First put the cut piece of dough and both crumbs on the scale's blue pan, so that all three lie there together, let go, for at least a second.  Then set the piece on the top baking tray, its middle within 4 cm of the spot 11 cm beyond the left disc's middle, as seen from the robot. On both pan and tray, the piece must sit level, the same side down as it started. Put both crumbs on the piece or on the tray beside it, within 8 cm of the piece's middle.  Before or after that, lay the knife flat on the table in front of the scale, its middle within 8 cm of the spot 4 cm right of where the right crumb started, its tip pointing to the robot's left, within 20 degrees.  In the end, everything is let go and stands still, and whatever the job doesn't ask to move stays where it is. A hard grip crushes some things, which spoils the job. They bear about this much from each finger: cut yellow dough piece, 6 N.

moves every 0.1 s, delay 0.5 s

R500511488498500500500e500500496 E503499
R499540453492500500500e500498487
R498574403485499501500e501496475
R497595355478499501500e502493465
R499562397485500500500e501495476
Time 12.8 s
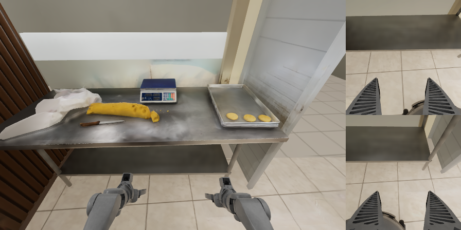C536 R564715346501587549600499500119e553607229 L444711349498586551600501501119e438607230 E500536

R499557381484500500500e501493474
R497561343480500501500e501490467
R497544374484500501500e501492475
R498528384486500501500e501492477
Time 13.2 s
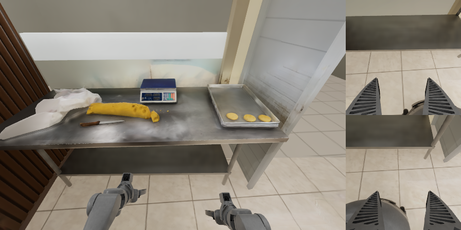C536 R564734322500593537600500501119e553606224 L444711349498586551600501501119e438607230 E500536

R498523381486500501500e501491478
R499517392487500501500e501492481
R499506452495500501500e501496491
R500501488
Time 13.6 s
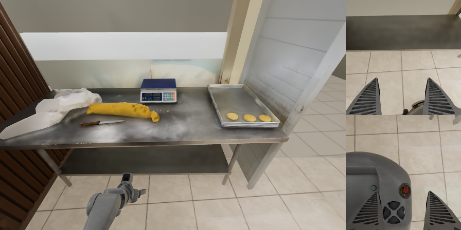C536 R565758271500599514600500501119e554603213 L444711349499586551600501501119e438607230 E500536

R501500498
hold
hold
hold
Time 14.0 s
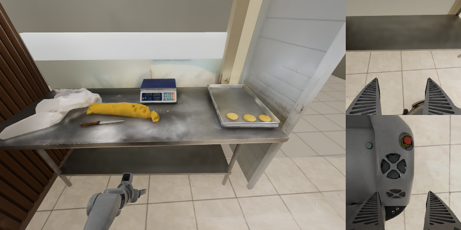C536 R564765233499600498600501501119e554601206 L444711349498586551600501501119e438607230 E500536

L500500500500500500474
L500500500500500500474
L500500500500500500489
hold
hold
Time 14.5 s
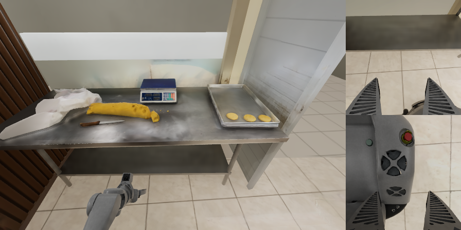C536 R564766231499600498600501501119e554600205 L444711349498586551600501501119e438607230 E500536

hold
hold
L500500500500500500478
L500500500500500500478
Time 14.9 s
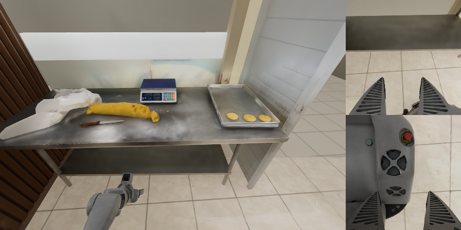C536 R564766231499600498600501501119e554600205 L444711349498586551600501501091e438607230 E500536

L500500500500500500489
hold
hold
hold
hold
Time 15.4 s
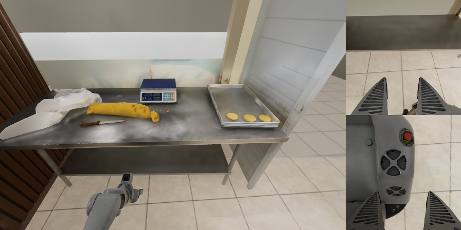C536 R564766231499600498600501501119e554600205 L444711349498586551600501501074e438607230 E500536

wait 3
L500499501e498500500
L499496505501501499500e492499502
L499493510502501498500e484497504
L497488514503502498500e476495507
L494484517503502497500e470493509
L492481518503502497500e465490512
L491480517502503497500e462486513
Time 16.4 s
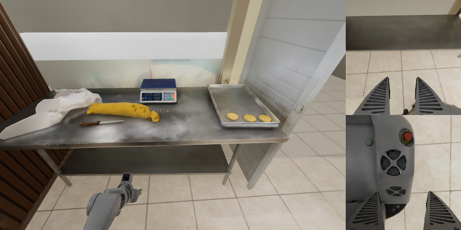C536 R564766231499600498600501501119e554600205 L444711350499586551600501501067e437607230 E500536

L491479515502503497500e461483514
L490479512501503497500e461480514
L489480508500503498500e462478514
L488480506499503498500e465476514
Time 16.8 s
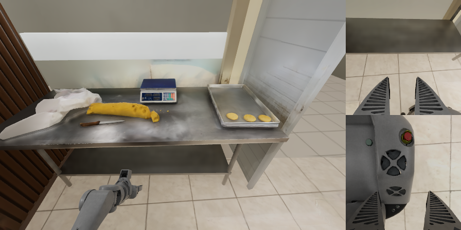C536 R564766231499600498600501501119e554600205 L445707354505584553600495499067e428605232 E500536

L489482503498502498500e469476513
L489484500498501499500e473477511
L490487499498501499500e479480509
L492490500e484484507
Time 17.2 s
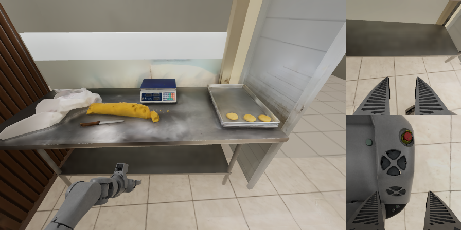C536 R564766231499600498600501501119e554600205 L444699358512584554599489495067e413598237 E500536

L495493500499501500500e491490504
L497496501e496496502
L499498501
hold
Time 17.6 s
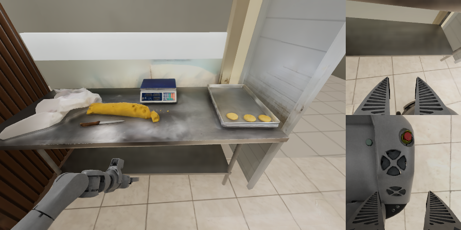C536 R564766231499600498600501501119e554600205 L441693358517585550599485493067e402590242 E500536

hold
hold
L503496503e499499502
L507487512501501499500e497496509
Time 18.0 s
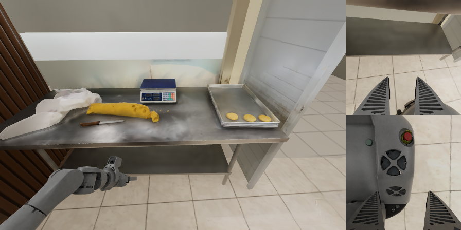C536 R564766231499600498600501501119e554600205 L439691358517585549598485492067e398586244 E500536

L512474523503502499500e494490518
L515461533504503499500e491484527
L516451539505504500500e489478533
L513443542505504501500e487471537
L509439539504504502500e487465537
L503436535503504503500e487461535
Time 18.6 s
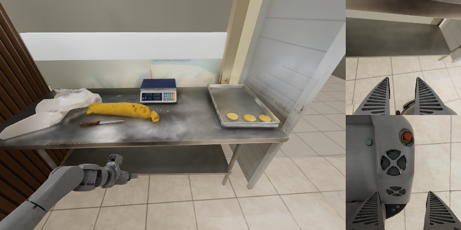C536 R564766231499600498600501501119e554600205 L442688360519585549598483491067e397585247 E500536

L498438528502503503500e487458530
L492441523502501504500e488457524
L487447517501500504500e489458518
L485453512501500504500e490461512
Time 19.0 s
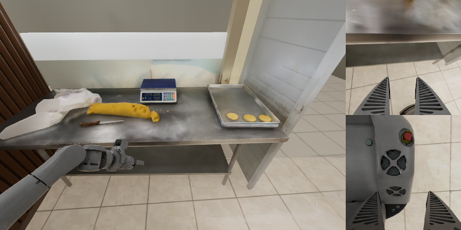C536 R564766231499600498600501501119e554600205 L450671372523583551597482485067e393576258 E500536

L484460508501499504500e492467507
L487470505500499503500e495475504
L491481504e497485502
L495491502e499493500
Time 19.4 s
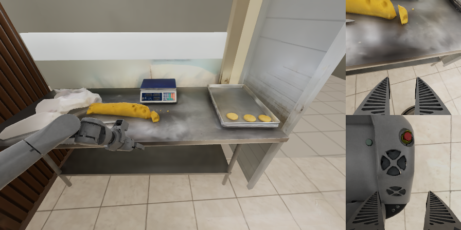C536 R564766231499600498600501501119e554600205 L450650380523583550597485482067e388561269 E500536

L497499500
hold
hold
hold
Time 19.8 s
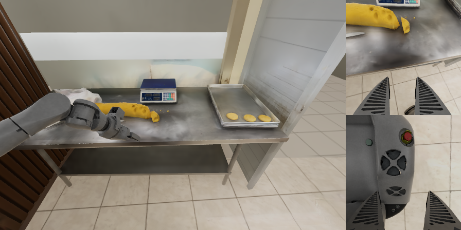C536 R564766231499600498600501501119e554600205 L446636382519584550598488482067e386550273 E500536

B505499500
B509498500
B514497500
B518495500
B520494499
B521494499
B521493499
B521493500
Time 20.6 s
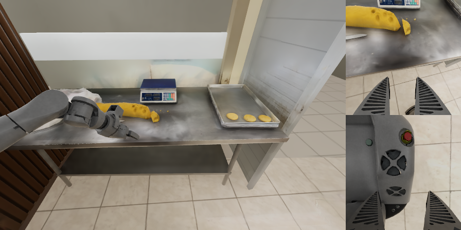C536 R564766232499600498600501501119e554600206 L445635383519584550598489482067e386548273 E500536

B522493500
B522493500
B522493499
B522494499
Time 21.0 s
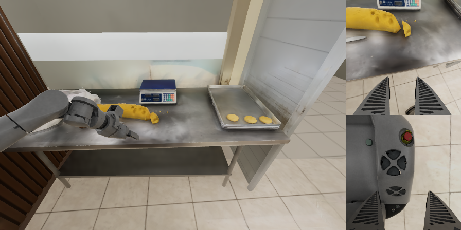C536 R561769234499600498600501500119e550604207 L442639385519584550598489482067e382552276 E500536

B521494499
B521494500
B521493500
B521493499
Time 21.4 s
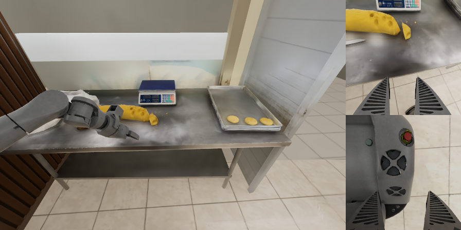C535 R563765233499600498600501502119e553600207 L443635384518584550598489483067e384548274 E500536

B521493499
B522493499
B522493499
B522493499
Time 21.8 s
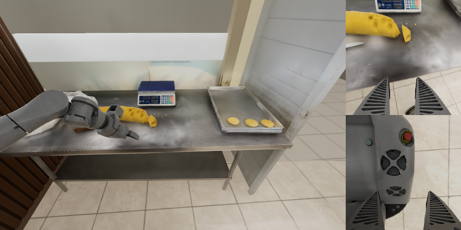C536 R564767230499600498600501501119e554602204 L445636382519584550598489482067e385550272 E500536

B522493499
B521493499
B521493499
B521494499
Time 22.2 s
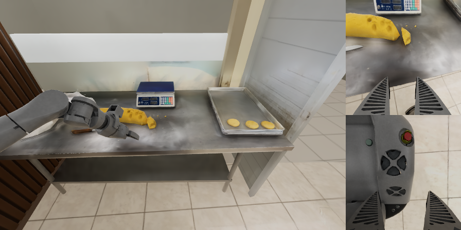C537 R563768229499600498600501499119e552602203 L446637382520584550597489481067e385550273 E500536

B521494499
B521494500
B521493500
B522493499
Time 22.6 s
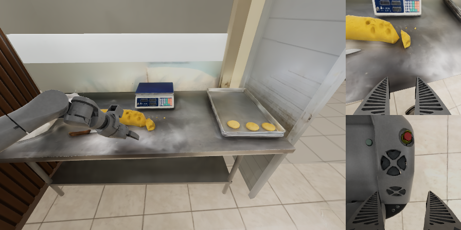C537 R564766226499600498600501499119e554601200 L447636378520584550598489481067e386549270 E500536

B522493499
B522493499
B522493499
B521493499
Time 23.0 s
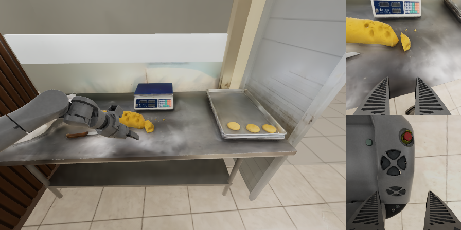C536 R567768230499600498600501500119e557602204 L449637382519584550598489482067e389550273 E500536

B521493499
B521493499
B521494499
B521494499
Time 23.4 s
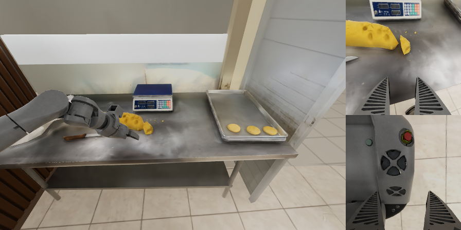C536 R564762232499600498600501501119e554597206 L444632383519584550598489483067e385545273 E500536

B522494499
B522493499
B522493500
B522493500
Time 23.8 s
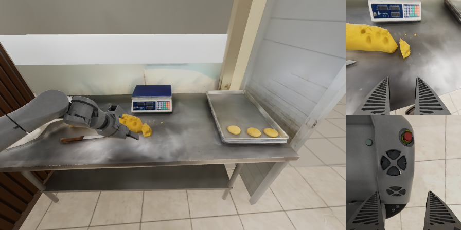C536 R565766232499600498600501501119e554601206 L445636383519584550598489482067e386549274 E500536

B521493499
B521493499
B521493499
B521493499
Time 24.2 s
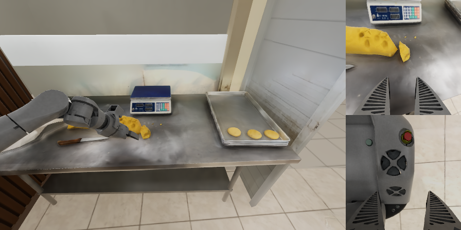C536 R565763232499600498600501500119e555597206 L446632384519584550598489482067e386545274 E500536

B521493499
B522494499
B522494499
B522494500
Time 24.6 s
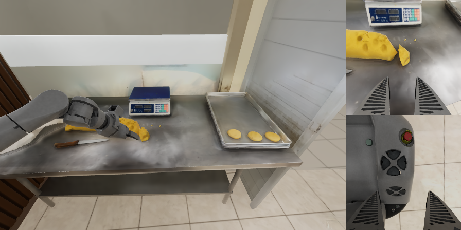C536 R568769234499600498600501501119e558603208 L449638385519584550598489482067e389552276 E500536

B522493499
B521493499
B521493499
B521493499
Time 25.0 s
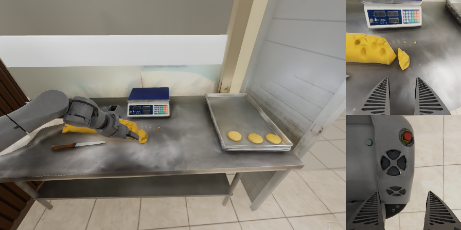C536 R562766230499600498600501499119e552601204 L446636383520584550597489481067e384549275 E500536

B521493499
B521493499
B522493499
B522493500
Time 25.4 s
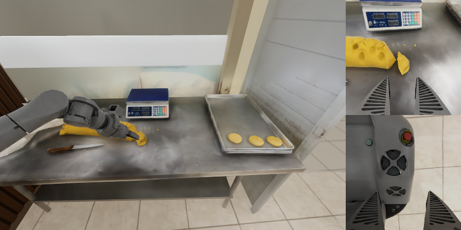C536 R563764231499600498600501501119e553599205 L443634382519584550598489483067e384547272 E500536

B522494499
B522494499
B521494499
B521493499
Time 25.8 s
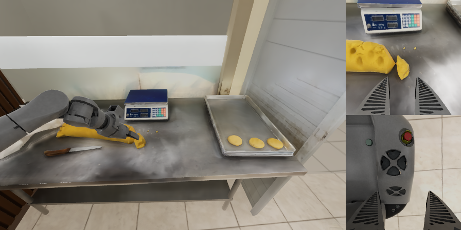C536 R565766230499600498600501500119e555601204 L447636382519584550598489482067e387549273 E500536

B521493499
B521493499
B521493499
B522493499
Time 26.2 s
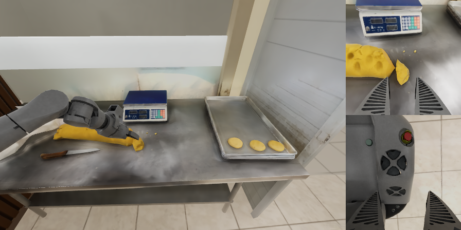C536 R566766232499600498600501501119e556601206 L447635383519584550598489482067e387549274 E500536

B517495500
B512496500
B507497500
hold
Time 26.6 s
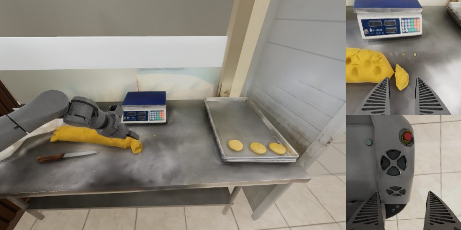C536 R564765231499600498600501500119e553599205 L445634383519584550598489482067e385548274 E500536

hold
hold
hold
L501505502500499500496
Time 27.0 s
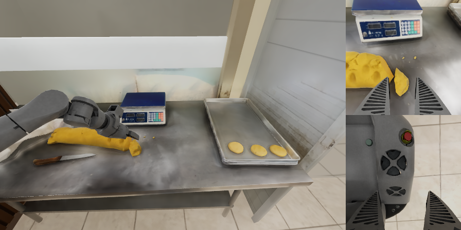C537 R564768230499600498600501500119e553603204 L446638383519584550598489481067e385551274 E500536

L502511503
L503514505
L504515505500499500500
L504515504
L504514504501498500500
L502515502
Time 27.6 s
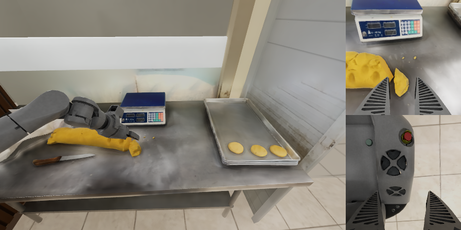C537 R564768230499600498600501500119e553603204 L446639383519584550598489481065e386551274 E500536

L501517500
L501517500
L501517500
L500512500
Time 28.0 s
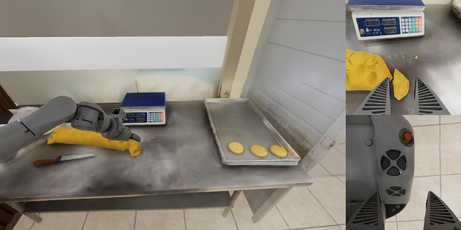C537 R564768230499600498600501500119e553603204 L448644385518584550598489483064e387555276 E500536

L500512500
L500513500
L501514500
L500513500
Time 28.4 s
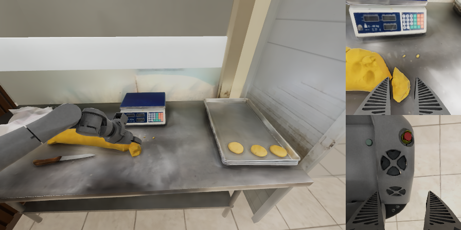C537 R564768230499600498600501500119e553603204 L448650385518584551598489483064e388557276 E500536

L500512500
L500511500
L501507500
L501505500
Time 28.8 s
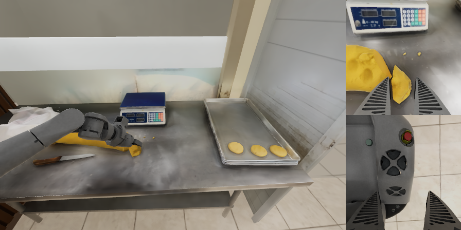C537 R564768230499600498600501500119e553603204 L448654385518584551598489484064e389559276 E500536

L500505500
L500504500500500500482
L500503500500500500482
L500502500500500500492
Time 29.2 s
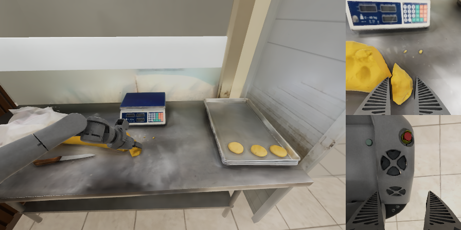C537 R564768230499600498600501500119e553603204 L448658385518584551598489484064e389560276 E500536

hold
hold
hold
L500499500
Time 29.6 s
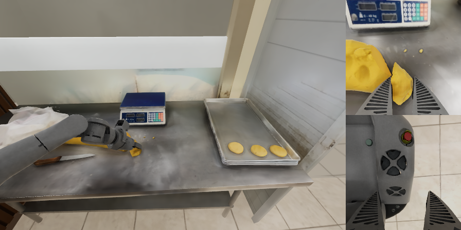C537 R564768230499600498600501500119e553603204 L448659385518584551598489484049e389561276 E500536

L500497500
L500491500
L500486500
L500482501
L500485501
L500491501
L500496500
L500497500
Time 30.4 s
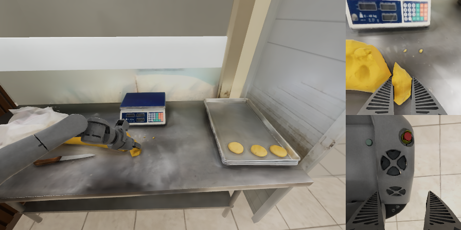C537 R564768230499600498600501500119e553603204 L448658385518584551598489484045e389561276 E500536

L500497500
L500497500
L500497500
hold
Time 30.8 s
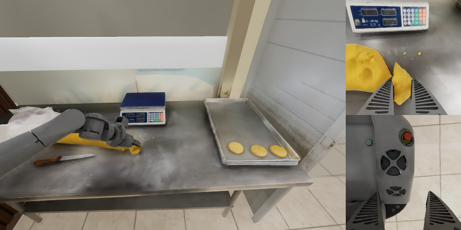C537 R564768230499600498600501500119e553603204 L448654385518584551598489484045e389559276 E500536

hold
hold
hold
L502500501e501499502
L505501503499500498500e503498507
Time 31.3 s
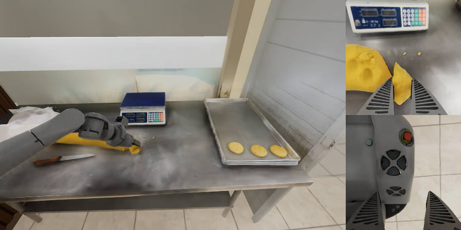C537 R564768230499600498600501500119e553603204 L448654385518584551598489484045e389559276 E500536

L510502507497500497500e505495514
L515501514497500496500e509492522
L518496521497500495500e511487527
L516491527497499495500e513482530
L511485533498498496500e515476533
L505479537499497497500e516470533
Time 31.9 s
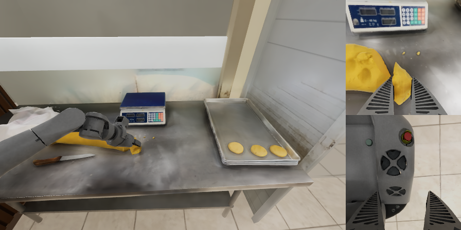C537 R564768230499600498600501500119e553603204 L449655385519585549598488484045e389558278 E500536

L497473543500496499500e517465532
L487466548502495501500e518460529
L479458551503494502500e518457525
L469450553505493502500e517455520
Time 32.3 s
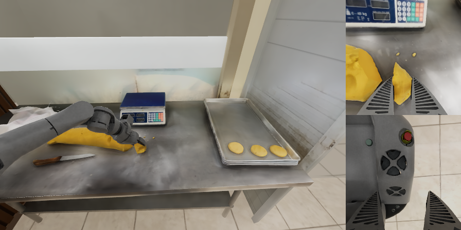C537 R564768230499600498600501500119e553603204 L455657389523588542597481485045e394553288 E500536

L463446552506492503500e516455515
L458442551507492504500e514458511
L459441546508493503500e513462507
L463448537507493503500e510467503
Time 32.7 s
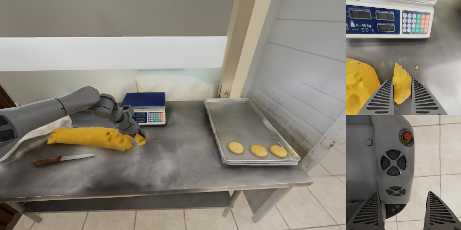C537 R564768230499600498600501500119e553603204 L452651401521589540598481490045e401540300 E500536

L470456530507494502500e507475501
L483470520505497501500e504484500
L493485510e502493500
L499495504
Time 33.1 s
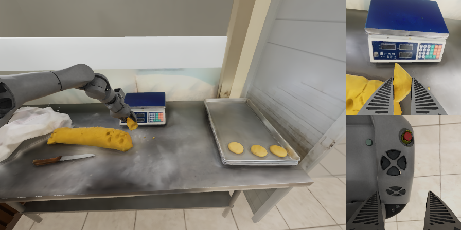C537 R564768230499600498600501500119e553603204 L436634418512588547599486499045e407525306 E500536

hold
hold
hold
hold
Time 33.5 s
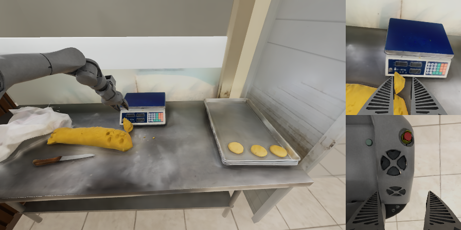C537 R564768230499600498600501500119e553603204 L426620427507585553599489505045e409516306 E500536

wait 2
L499506501503498501524
L499512502507497502524
L499517501508496502514
L497514500506497502500
L497514500506497502500
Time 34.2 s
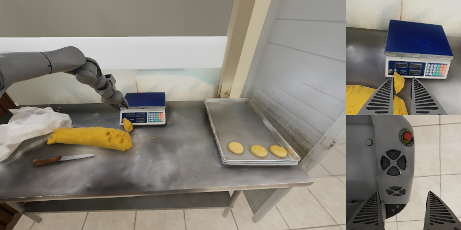C537 R564768230499600498600501500119e553603204 L426620427507584553599489505045e409516306 E500536

L496514501507497503500
L497516500507497503500
L497515500506497502500
L498514499505497502500
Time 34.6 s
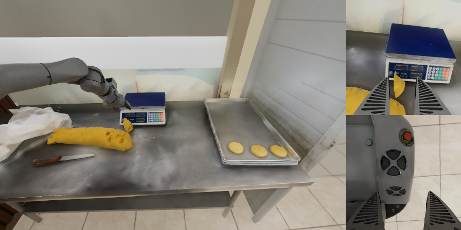C537 R564768230499600498600501500119e553603204 L427623429503580560599490508067e404519303 E500536

L497512499505497502500
L498511500505498502500
L498511500504498502500
L498510499503498502500
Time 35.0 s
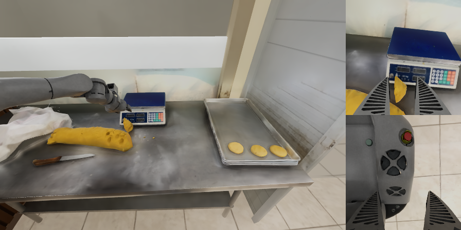C537 R564768230499600498600501500119e553603204 L426627430498573568599492511067e401524301 E500536

L500509499503499501500
L500507500503499501500
L499507500503499501500
L499507499503499501500
